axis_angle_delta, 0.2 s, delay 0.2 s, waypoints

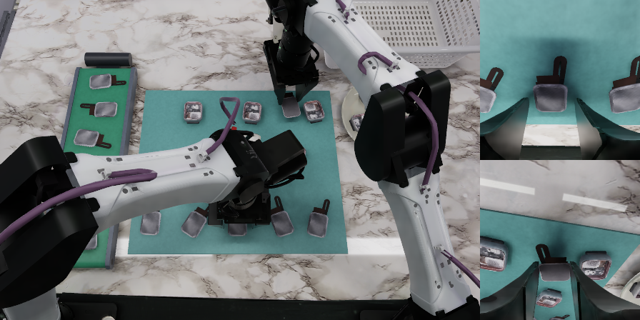R 445 -93 37, 11 4 -99, 24 -97 -1, 34. L 186 3 18, 15 2 -99, 4 -100 -1, 52. Camera 7 3 704, 40 0 -92, 2 -100 1

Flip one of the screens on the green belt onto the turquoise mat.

right position: -1.3 -0.1 -2.4; rotation: -0.28 0.96 -0.06 4.2; gripper: 2.3
left position: 0.0 0.0 -0.4; rotation: 0.03 -0.17 0.98 0.8; gripper: 5.2
